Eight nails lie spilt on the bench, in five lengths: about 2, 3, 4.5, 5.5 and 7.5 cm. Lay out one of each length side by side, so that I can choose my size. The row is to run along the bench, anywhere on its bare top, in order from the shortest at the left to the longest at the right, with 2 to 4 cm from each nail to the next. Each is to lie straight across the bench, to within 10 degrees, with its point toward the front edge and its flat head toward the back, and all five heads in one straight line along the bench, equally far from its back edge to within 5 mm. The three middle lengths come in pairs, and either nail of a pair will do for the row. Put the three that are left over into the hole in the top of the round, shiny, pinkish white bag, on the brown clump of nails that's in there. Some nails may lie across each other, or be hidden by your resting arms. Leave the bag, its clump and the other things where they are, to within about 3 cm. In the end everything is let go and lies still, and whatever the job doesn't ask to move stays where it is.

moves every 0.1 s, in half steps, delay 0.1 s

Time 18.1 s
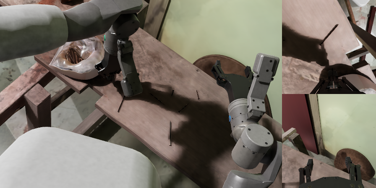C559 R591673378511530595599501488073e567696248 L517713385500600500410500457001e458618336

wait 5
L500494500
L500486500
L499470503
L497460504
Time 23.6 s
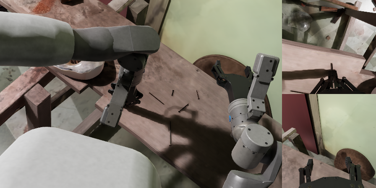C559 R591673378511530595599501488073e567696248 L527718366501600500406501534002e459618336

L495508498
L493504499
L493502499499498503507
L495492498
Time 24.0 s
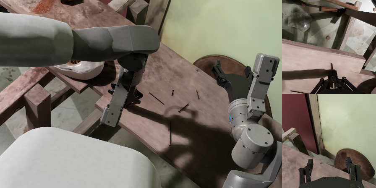C559 R591673378511530595599501488073e567696248 L526718366501600500406501534002e458618336

L495480498
L498474501
L500474500
L500484500
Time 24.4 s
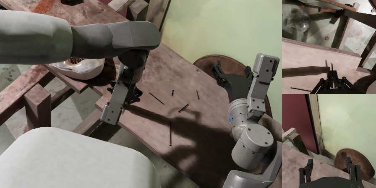C559 R591673378511530595599501488073e567696248 L526715366500600500406500533002e458617336

L500494500
hold
hold
L488496508500494500500
L480492517500486500500
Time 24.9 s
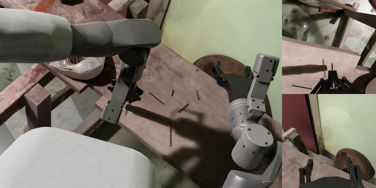C559 R591673378511530595599501488073e567696248 L526713366500600500405500533002e457616336

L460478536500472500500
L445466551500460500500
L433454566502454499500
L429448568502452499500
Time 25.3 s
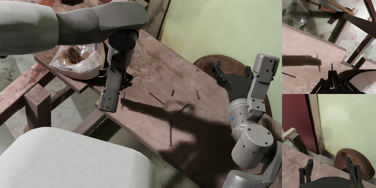C559 R591673378511530595599501488073e567696248 L517708374500600499401500511002e451613337

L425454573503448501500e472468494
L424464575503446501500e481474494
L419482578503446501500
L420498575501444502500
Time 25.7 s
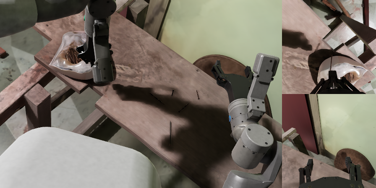C559 R591673378511530595599501488073e567696248 L503700388501600500404501474000e445609336

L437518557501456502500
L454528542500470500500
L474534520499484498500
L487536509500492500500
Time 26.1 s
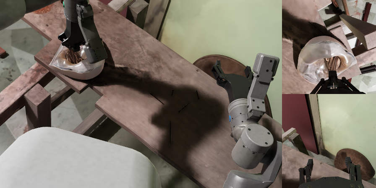C559 R591673378511530595599501488073e567696248 L491703399501600500414501448000e443613337

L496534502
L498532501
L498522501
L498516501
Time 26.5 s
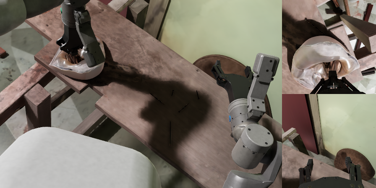C559 R591673378511530595599501488073e567696248 L490709399501600500415501447000e444617338

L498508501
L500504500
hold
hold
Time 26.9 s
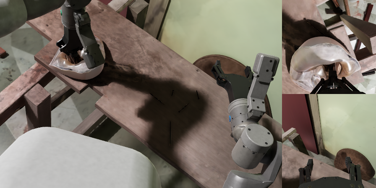C559 R591673378511530595599501488073e567696248 L490710399501600500416501447000e444617338

L498496501501500502518
L498490501501500502518
L500474500500500500512
L502462499
L514456493503488501500
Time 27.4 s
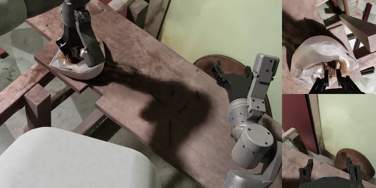C559 R591673378511530595599501488073e567696248 L490707399500600500416500446017e444616337

L525458483504476503500
L546470467507460505500
L561480457509446509500
L573494444508442512500
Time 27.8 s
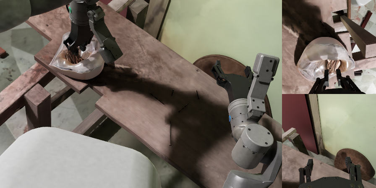C559 R591673378511530595599501488073e567696248 L496700395496600504432500427017e446611336

L573502444508438512500
L565518451506446511500
L554528461503454510500
L533536476501472506500
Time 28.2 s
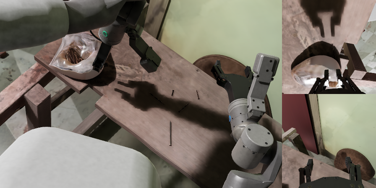C559 R591673378511530595599501488073e567696248 L509702385486599505468500405017e459611335

L519538488500488504500
L504538495501494502500
L503538496
L501536497
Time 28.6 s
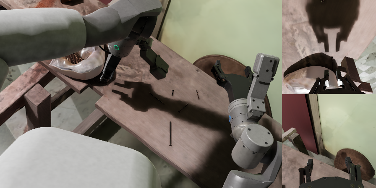C559 R591673378511530595599501488073e567696248 L512709383483598505478501403017e465616334

L501534497
L501524497
L502516499
L503508501
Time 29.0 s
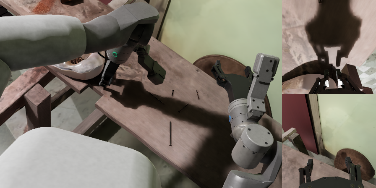C559 R591673378511530595599501488073e567696248 L512715383483598504478500402017e466620335

hold
hold
hold
L498506501500500500495
L498512501500500500495
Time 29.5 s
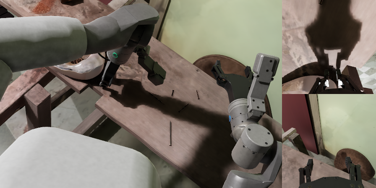C559 R591673378511530595599501488073e567696248 L513716383483598504478500402017e466621335

L497512499500500500494
L497510499500500500495
L499510498498500501495
L498510496498500501495
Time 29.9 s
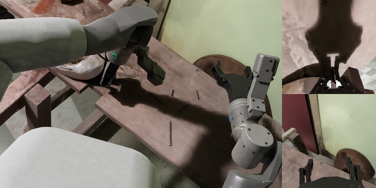C559 R591673378511530595599501488073e567696248 L513717384484599505478501402007e466621335

L496510493498500501495
L496508493
L498508492
L498508492
